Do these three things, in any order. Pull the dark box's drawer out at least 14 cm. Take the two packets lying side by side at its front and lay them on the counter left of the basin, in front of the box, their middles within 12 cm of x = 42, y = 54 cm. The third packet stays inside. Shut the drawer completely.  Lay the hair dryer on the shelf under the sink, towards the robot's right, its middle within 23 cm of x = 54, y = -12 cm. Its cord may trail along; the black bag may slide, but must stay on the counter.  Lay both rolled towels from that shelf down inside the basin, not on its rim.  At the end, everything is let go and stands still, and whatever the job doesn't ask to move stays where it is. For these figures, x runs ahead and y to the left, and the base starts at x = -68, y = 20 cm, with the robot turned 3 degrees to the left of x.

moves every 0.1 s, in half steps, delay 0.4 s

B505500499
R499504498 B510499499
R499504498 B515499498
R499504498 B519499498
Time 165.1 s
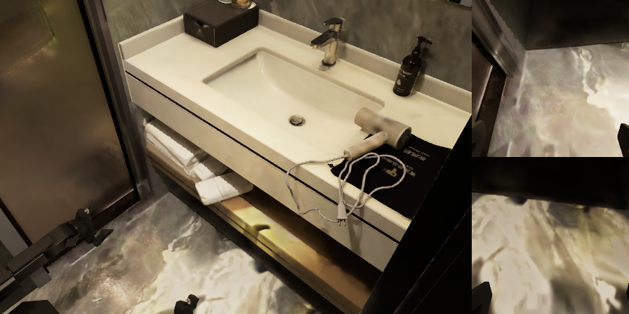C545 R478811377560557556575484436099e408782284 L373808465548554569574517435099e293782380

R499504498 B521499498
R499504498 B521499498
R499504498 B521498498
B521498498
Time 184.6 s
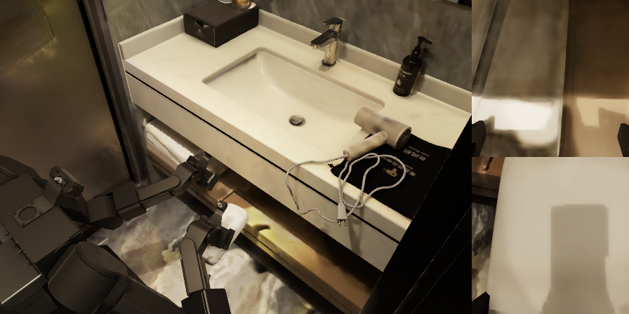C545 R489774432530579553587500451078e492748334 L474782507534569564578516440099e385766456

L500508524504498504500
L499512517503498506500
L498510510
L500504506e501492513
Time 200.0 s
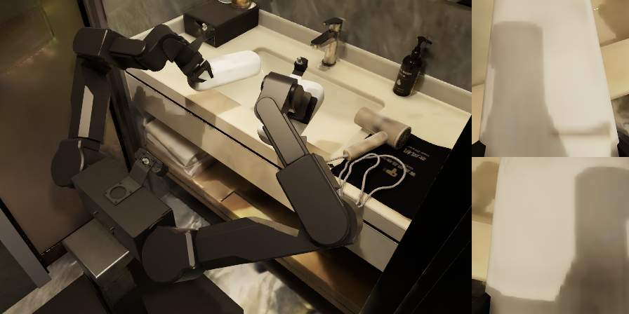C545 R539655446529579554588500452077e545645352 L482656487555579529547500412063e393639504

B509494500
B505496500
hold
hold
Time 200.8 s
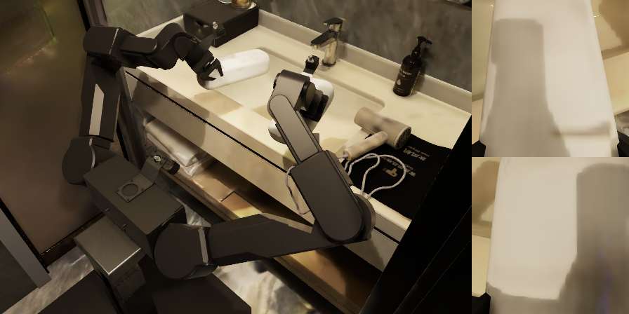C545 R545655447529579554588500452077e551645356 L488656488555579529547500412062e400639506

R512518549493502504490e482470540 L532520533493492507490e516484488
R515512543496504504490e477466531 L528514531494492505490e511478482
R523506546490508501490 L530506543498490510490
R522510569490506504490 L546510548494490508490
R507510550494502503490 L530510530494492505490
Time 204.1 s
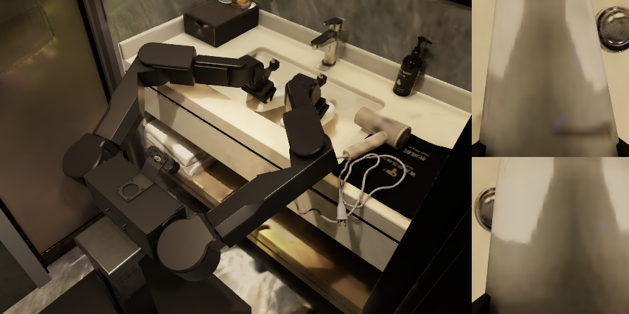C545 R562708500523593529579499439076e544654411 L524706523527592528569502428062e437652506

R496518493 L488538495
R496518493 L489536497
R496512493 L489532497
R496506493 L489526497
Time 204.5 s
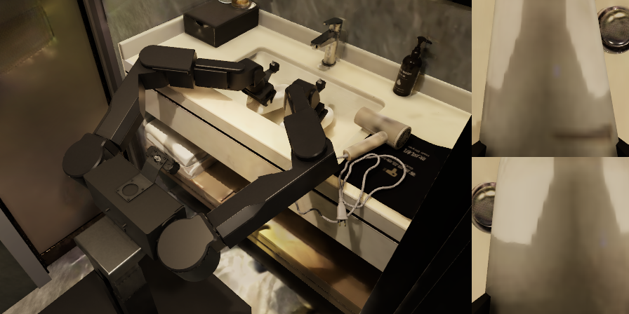C545 R562711500524593530579499439076e545656411 L525708523527592528569502428062e437654507

R497502494 L489520497
R496500493 L489518497
R499500493 L489518497
L489518497
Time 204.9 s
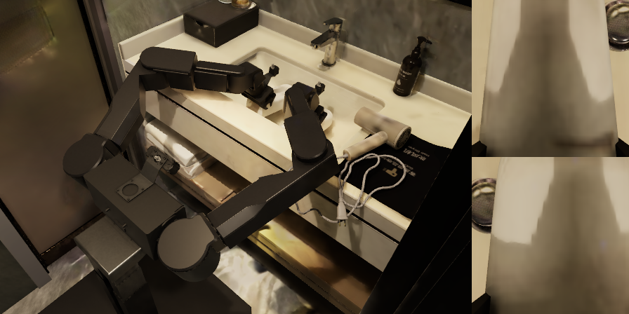C545 R562714500523593529579499439076e546658411 L525711523527592528569502428061e437656508

L492514500
L494506500
hold
hold
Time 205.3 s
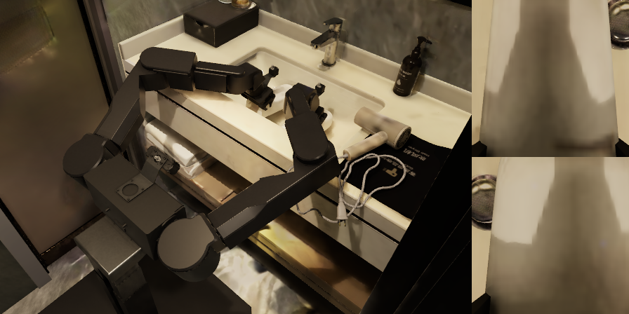C545 R562714499523593529579500439076e547658410 L524712523527592527569502427061e437657508

hold
hold
hold
R500500500501502499525 L500500500500500500530
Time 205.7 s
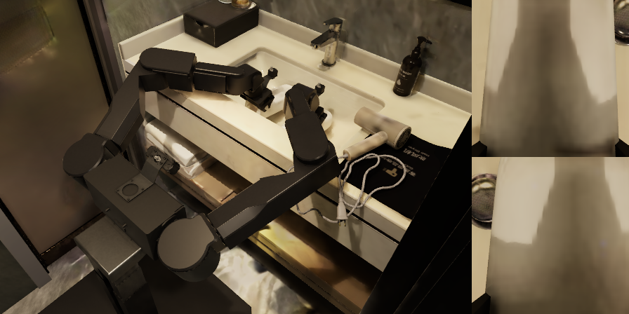C545 R562714499522593529580500439076e547658410 L523713523526593527569502427061e437657509

R500500500501502499525 L501500499501500499530
R499502501500500500522 L503498500501500499526
R500502500500500500505 L501496499501500499507
L501494501
L503494500
L503496500
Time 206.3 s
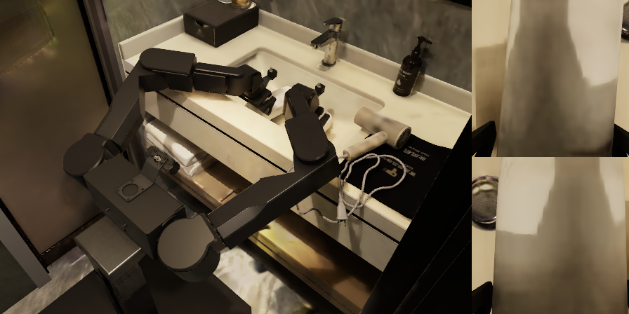C545 R562714500523593530579500439097e547658410 L523714523526593526569502428086e437658509

R500490500 L501466499
R500478500 L499438496
R501472501 L501412499
R503470503 L504432504
R504470504 L504440507
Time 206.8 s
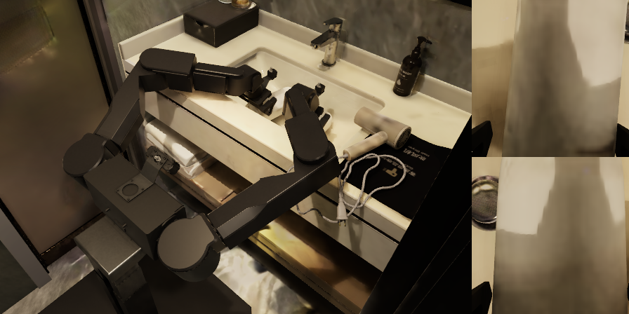C545 R562714499523593530579500439099e547658410 L522714522525593526569502428089e436656509

R504470504 L503436500
R507462505 L503416500
R507468507 L507430499
R505472506 L501440504504500499500
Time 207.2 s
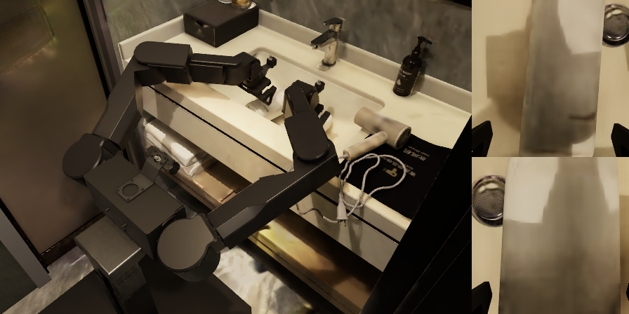C545 R561710499522593529580500440099e546656409 L521701522526593526569501427089e434649506

R504472504 L495440507503504503500
R504462507 L491422514508502500500
R504468507 L497432511507500496500e493454466
R501468510 L483450520511506501500e479460473
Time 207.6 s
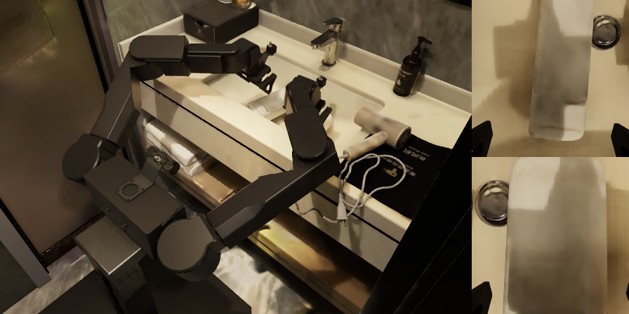C545 R562706498522593530579500439099e545654408 L521690522526593526568501427089e432644503

R495468510 L465456539522514507500
R498462513 L461458538518514505500
R497456511 L447466548520514504500
R497456511 L442484552522520507500e439482504
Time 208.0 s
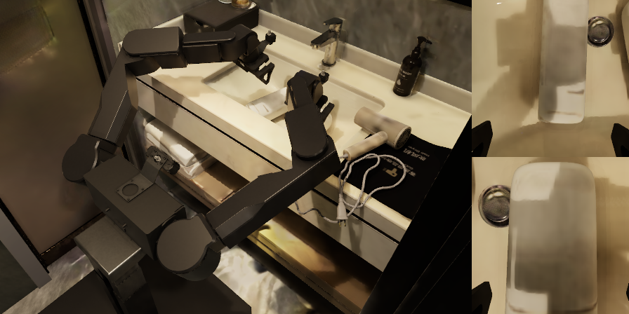C545 R562701498522593530579501439099e544651408 L518680523526593527565504424089e429638499

R497464511 L456496535514512506500e456484496
R498464510 L453494534517512506500
R497460508 L453494537524524508500
R498464510 L454500533515514505500
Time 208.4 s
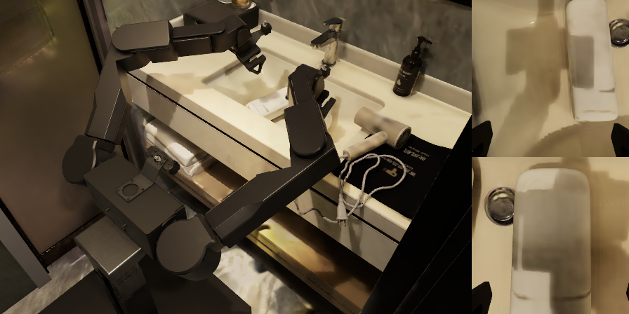C545 R562695498522593530579501439099e543649407 L512673530527589537553518417089e422634499

R498460510503500494500 L451498541515512505500
R497460506503500494500 L453496540524522508500
R497466506503502494500 L459496529515514505500
R498462504503502494500e477474499 L450496537514512504500e447522519
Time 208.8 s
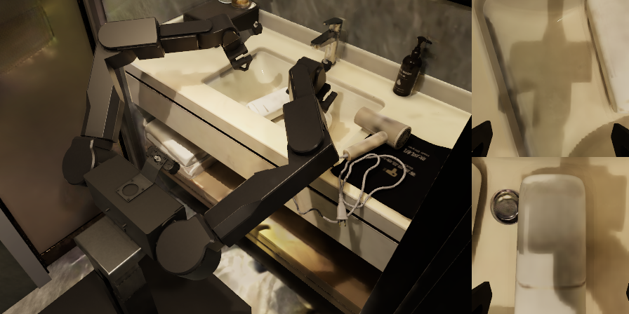C545 R562689497522593530579501439099e541646407 L503673538528585544541531414089e413633500

R499462501503500494500e480472496 L451496541522522507500e442528523
R501462501505502493500 L460498528510514502500
R500462500507502493500 L459506535512514505500
R500464494507500493500 L458504538521524508500
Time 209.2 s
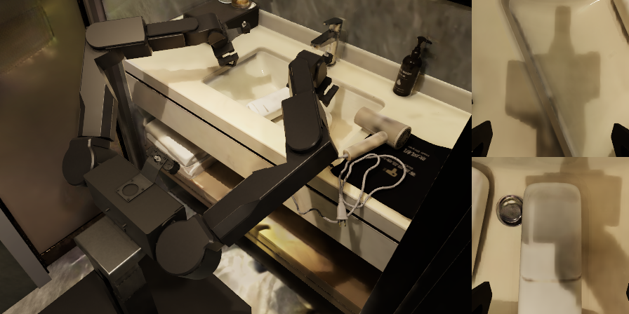C545 R562684497523592531579501439099e540643406 L494672545530580552529544415089e403634502

R497468494505500493500 L462502529514514506500e461528516
R499466487507500493500 L447500543512510505500e451536517
R504466483509500492500 L458496540520522504500
R502472485506498495500 L463502536513512502500
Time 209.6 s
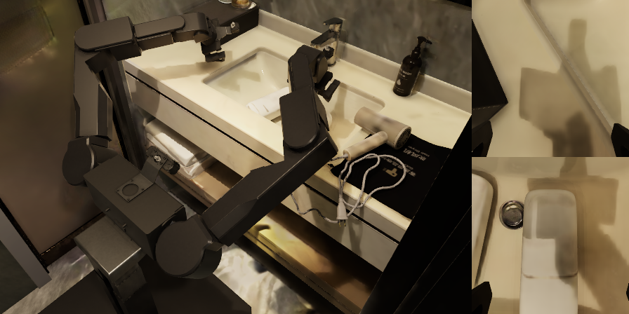C545 R562678496526591534579501439099e538639404 L487671552535574557513556418089e393638505

R501470483507500493500 L455500540511512503500
R500470482510500491500 L452494546519520507500
R498476483506498492500 L452494546513508502500e464528508
R501474480507500493500 L442490552514506501500e457530506
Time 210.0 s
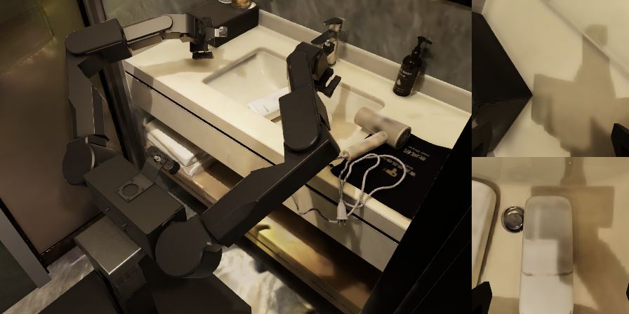C545 R563672493529588538579501438099e538637399 L477672560540568562500567426089e384644507

R500474482510500491500 L452488551521518502500
R497478484506498492500 L460498542511510503500
R498478483507498493500 L454494544508508500500
R499478487509498492500 L458490543515514502500
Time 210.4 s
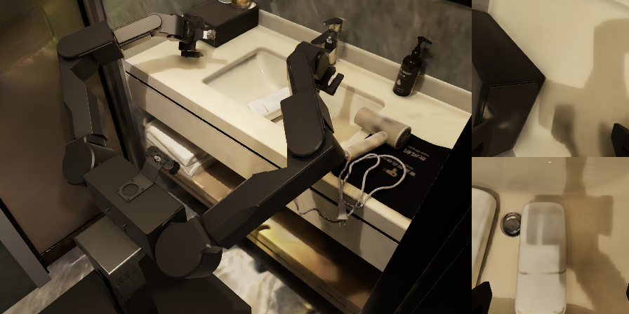C545 R563668491533584542578501438099e539635395 L470672566544563564487575435089e377647508

R500480482507498493500 L451492544514510501500
R501482489505500493500 L463490531509502498500
R498486491503500494500 L476486521506502497500
R497488494503500494500 L481482520508508500500
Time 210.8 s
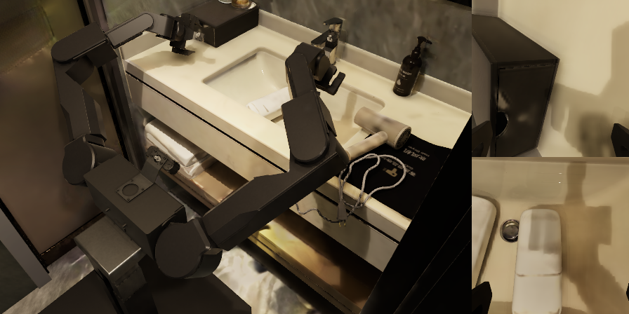C545 R564664487536580548579501439099e540635390 L463673573552557564473581448089e371651508

R499486493504500496500 L473484524507504499500
R500486492504500496500 L472482525507500496500e484514501
R499486493 L475486523507500499500
R499488493504500496500 L482488519504502499500
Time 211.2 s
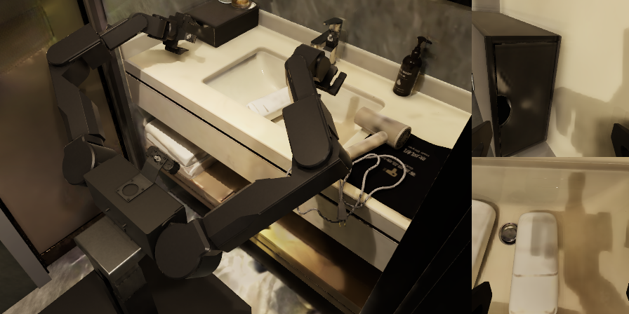C545 R564662486539578549579500438099e541634387 L459674577554555564469583454089e368653508

R500486494504500496500 L482502519503502500500
R499490493 L479500522503500500500
R499488496 L479502519503500500500
R499490499 L487500515
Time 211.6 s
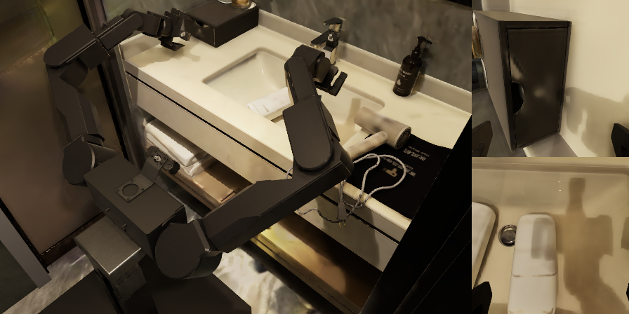C545 R564661484540576551578500438099e541634385 L455670579557551564467586461089e366654508

R499492499 L489500512
R500494500 L492498510
R500494500 L491498511
R499494499 L491498511
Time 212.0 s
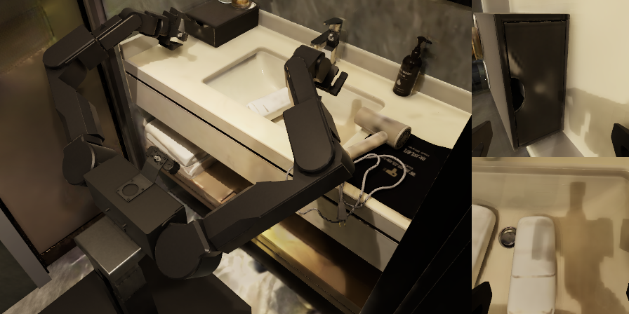C545 R564660484540575552578501438099e541634384 L454671581558550564465587464089e365655507

R499494499 L494500508
R500496500 L496500504
L497502503
hold
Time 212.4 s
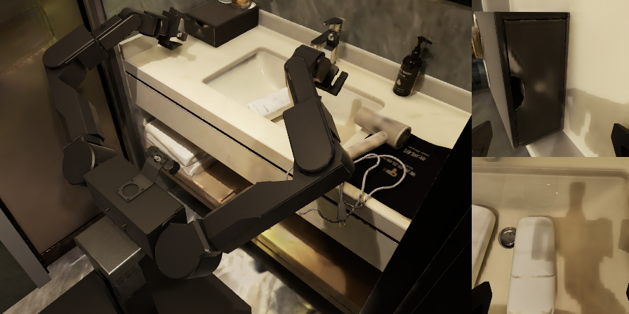C545 R565660483541575552578501438099e541634384 L453671581558550564465587464089e365655507

hold
hold
hold
L505502512501498499460
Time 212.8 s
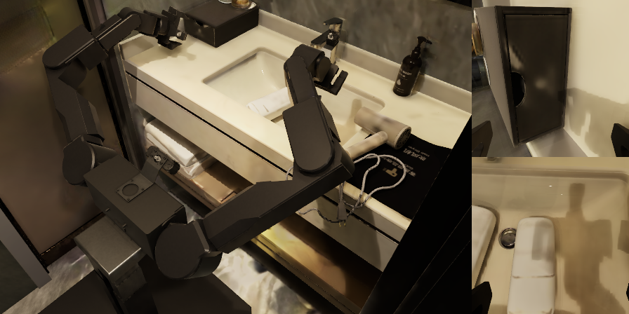C545 R564659483541575552578500438099e541634383 L453670582558550564466587464089e365655507

L510502523501498499460
L517504528501500499471
L524498527503500497492
L534502520
L532506517
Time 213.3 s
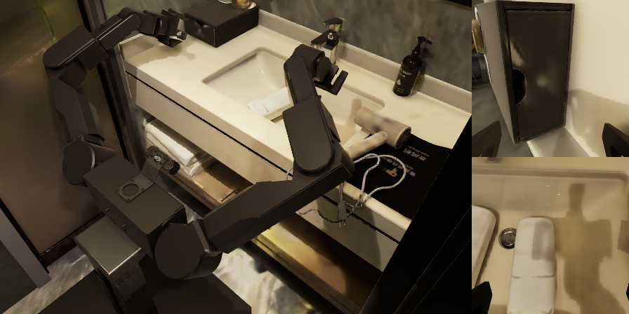C545 R564659483541575552578500438099e541634383 L452671584558549565467587464065e365655508

L525508515
L521508511
L521508508
L524508505
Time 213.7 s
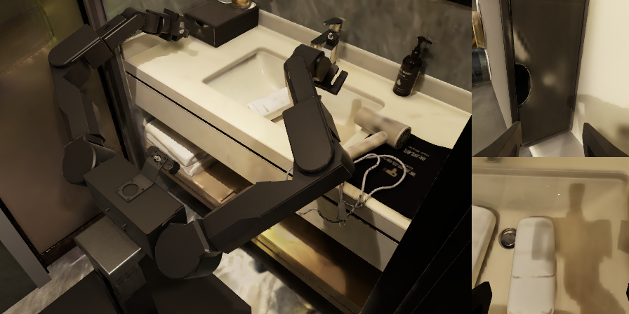C545 R564659483541575552578500438099e541634383 L455672590558547566469588464046e369655509

L525506504
L524508505
L521506502
L518504500
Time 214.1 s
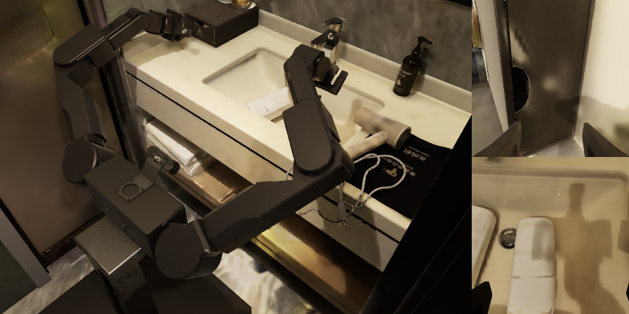C545 R564659483541575552578500438099e541634383 L456673592558547566470588464046e372655511

L516500497
L514498495
L516500494
L516500494
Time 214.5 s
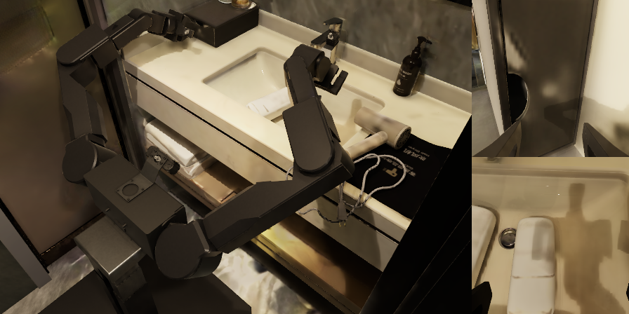C545 R564659483541575552578500438099e541634383 L458674594558547566470588464046e374655511

L514498495
L507500496
hold
hold
hold
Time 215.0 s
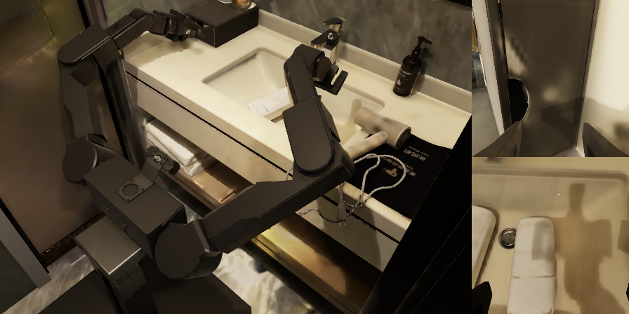C545 R564659483541575552578500438099e541634383 L459674594558547566469588464046e375655511

L510504505
L521508508503500500500
L523514514
L521516514
L512512519
